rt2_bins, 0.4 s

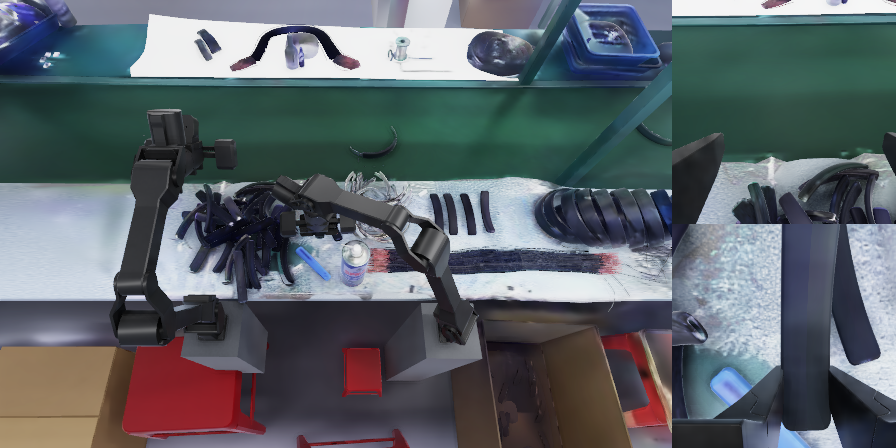R 242 39 73, 16 -2 -99, 6 -100 3, 20. L 355 308 279, 78 1 -63, 1 -100 -1, 86. Camera -190 6 963, 46 -1 -89, 1 -100 2

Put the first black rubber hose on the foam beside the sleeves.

0 132 84 145 127 131 129 207 128 128 128 128 128 128 0
